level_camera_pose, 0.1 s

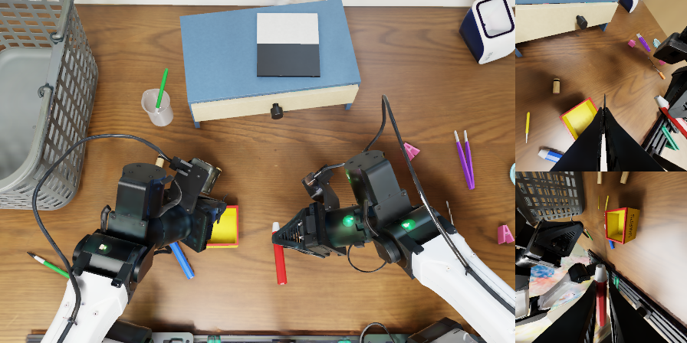R 40 739 144, -86 51 -7, 51 86 -1, 14. L -63 750 200, 62 67 41, 76 -38 -53, 4. Camera 898, 0 94 33, 100 0 0
R510685286414551493551586499014 L484687300562567541576462447004

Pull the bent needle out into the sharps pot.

R510685287414551494551586501000 L482693298550572548573494432000
